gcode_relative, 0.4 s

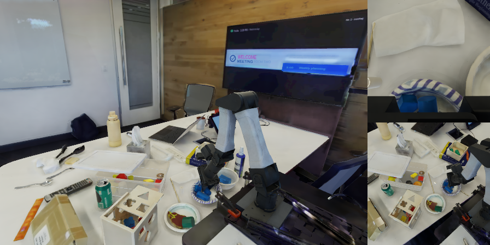R 293 -50 33, 49 -12 -86, -38 -92 -8, 27. Camera -168 566 649, 68 -66 -33, -69 -73 3

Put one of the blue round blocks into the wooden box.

G91 G1 X4.8 Y-0.7 Z54.4 A-0.4 B-3.0 C0.0 S15.8
